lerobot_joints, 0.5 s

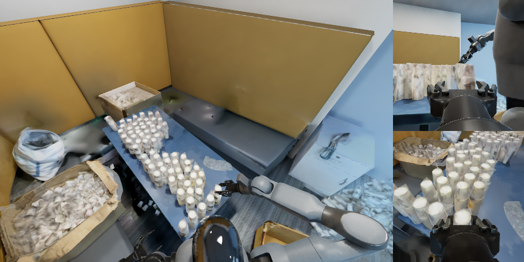R joints -80 -35 48 128 96 -17 -21, 383 -75 173, 27 64 -72, 93 -38 1, 41. L joints 139 -66 -74 -117 -66 -32 82, 138 256 128, 61 -79 10, -79 -61 0, 82. Camera -43 57 1143, 68 -1 -73, 0 -100 0
{"right_j1.pos": -80.3, "right_j2.pos": -35.1, "right_j3.pos": 47.7, "right_j4.pos": 128.2, "right_j5.pos": 95.6, "right_j6.pos": -16.8, "right_j7.pos": -20.6, "right_grip.pos": 40, "left_j1.pos": 139.2, "left_j2.pos": -65.8, "left_j3.pos": -73.7, "left_j4.pos": -116.9, "left_j5.pos": -65.5, "left_j6.pos": -32.3, "left_j7.pos": 81.9, "left_grip.pos": 80}

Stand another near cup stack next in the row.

{"right_j1.pos": -82.5, "right_j2.pos": -35.3, "right_j3.pos": 47.6, "right_j4.pos": 129.1, "right_j5.pos": 94.9, "right_j6.pos": -15.4, "right_j7.pos": -18.7, "right_grip.pos": 22, "left_j1.pos": 139.2, "left_j2.pos": -65.8, "left_j3.pos": -73.7, "left_j4.pos": -116.9, "left_j5.pos": -65.5, "left_j6.pos": -32.3, "left_j7.pos": 81.9, "left_grip.pos": 80}
